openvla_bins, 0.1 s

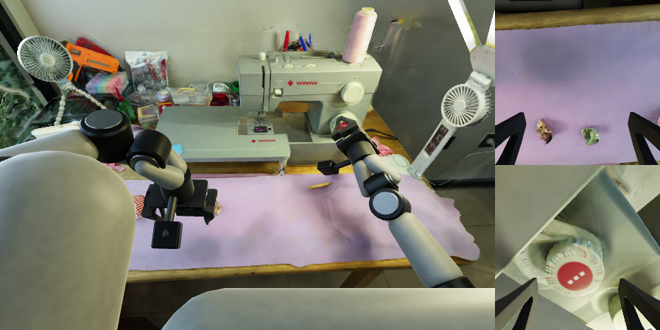R 270 -101 660, -3 -71 70, -71 -48 -51, 70. L -131 114 517, -4 71 71, -100 -3 -2, 89. Base. Camera 545, 0 -70 -72

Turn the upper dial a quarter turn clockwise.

128 126 128 129 128 129 197 128 128 128 128 128 128 253 128 128 128
